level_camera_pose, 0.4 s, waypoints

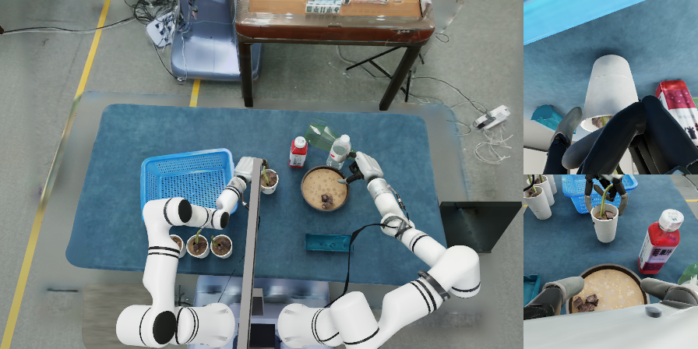R 253 1109 463, -76 65 8, 11 0 99, 62, tips -7 89 130, -20 138 151, -21 81 87, -36 80 73, -52 81 66. L -10 1207 474, 62 78 -10, 19 -3 98, 71, tips 5 79 136, 16 140 148, 23 71 93, 31 80 72, 46 87 62. Camera 1314, -1 93 38, 100 2 0
R563777366424565508511500599062t500500500i500500500m500500500r500500500l500500500 L497802369562578490519497598071t500500500i500500500m500500500r500500500l500500500

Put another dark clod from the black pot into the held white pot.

R563777366424565509511499599070 L497806368562578489519498598045t500499500
